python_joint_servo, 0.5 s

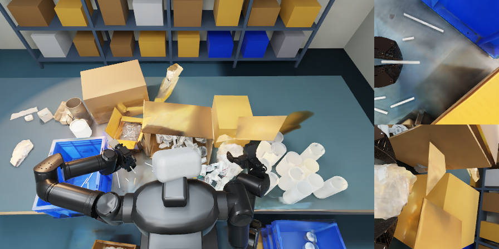R joints 18 -8 -28 -154 19 70 59, 385 -342 216, 81 19 -56, 26 -96 5, 92. L joints 88 105 59 -130 158 -14 64, 333 279 81, 8 3 -100, 67 -75 3, 4. Camera -189 -20 1315, 56 -3 -82, -3 -100 2
right.servo_j([0.311, -0.134, -0.484, -2.684, 0.332, 1.215, 1.032])
right.gripper.move(0.092)
left.servo_j([1.528, 1.834, 1.033, -2.264, 2.764, -0.252, 1.119])
left.gripper.move(0.004)

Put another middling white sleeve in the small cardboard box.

left.servo_j([1.316, 1.524, 1.152, -2.411, 2.591, 0.230, 1.195])
left.gripper.move(0.000)
